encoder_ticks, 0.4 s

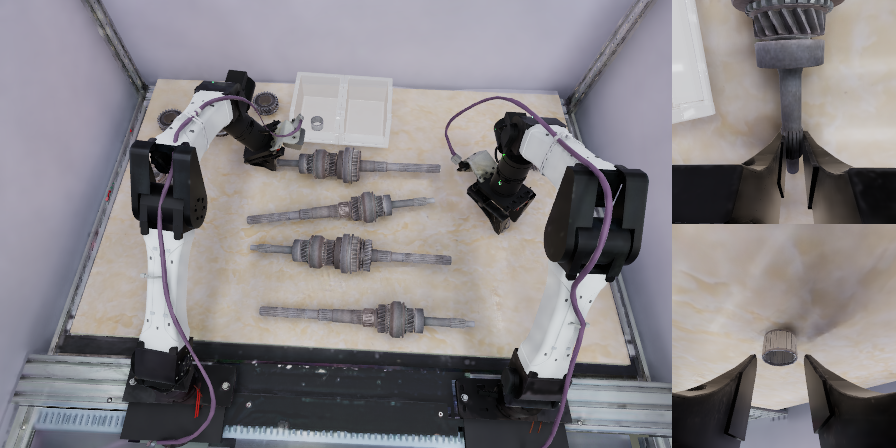R joints -1 123 93 -64 3 -39, 366 -339 29, -7 -5 -100, 63 -78 -1, 48. L joints -7 142 123 -62 33 86, 504 187 24, 5 -56 -83, -99 5 -10, 17. Camera -81 16 840, 46 2 -89, 4 -100 0
2041,3446,3107,1324,2088,1600,48,1973,3664,3447,1340,2423,3023,17

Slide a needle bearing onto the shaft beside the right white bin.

2079,3577,3258,1168,2182,1662,48,1965,3657,3442,1345,2410,3009,0
